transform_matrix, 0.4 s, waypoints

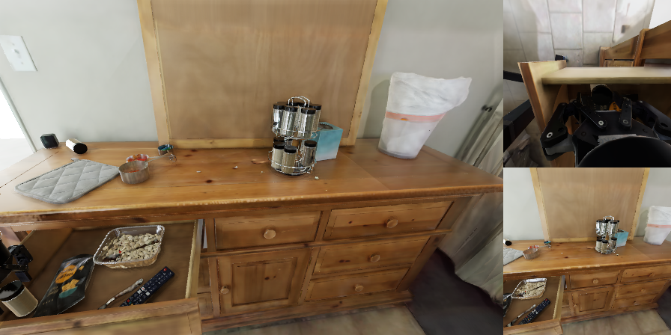R 340 261 -178, -1 -2 -100, 97 23 -2, 77. Camera 98 -328 369, 88 5 -48, 8 -100 5
matrix: -0.232 0.973 -0.014 0.340 0.973 0.232 -0.018 0.261 -0.014 -0.018 -1.000 -0.178; gripper: 0.077

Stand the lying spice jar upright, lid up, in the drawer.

matrix: -0.318 0.948 0.028 0.351 0.948 0.318 -0.005 0.268 -0.014 0.025 -1.000 0.001; gripper: 0.076
